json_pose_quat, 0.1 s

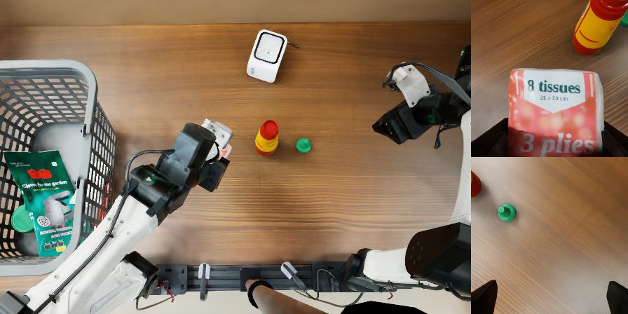R 331 -308 239, 33 26 -91, 60 -80 -1, 83. L 260 82 186, 49 -31 -81, -54 -84 -1, 52. Camera 27 34 908, 31 0 -95, -1 -100 0
{"right": {"position": [0.331, -0.308, 0.239], "rotation": [0.073, -0.928, -0.306, -0.200], "gripper": 0.083}, "left": {"position": [0.260, 0.082, 0.186], "rotation": [0.081, 0.914, -0.267, 0.294], "gripper": 0.052}}

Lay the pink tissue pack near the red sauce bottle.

{"right": {"rotation": [0.073, -0.928, -0.306, -0.201]}, "left": {"position": [0.251, 0.056, 0.153], "rotation": [0.120, 0.891, -0.350, 0.262], "gripper": 0.049}}
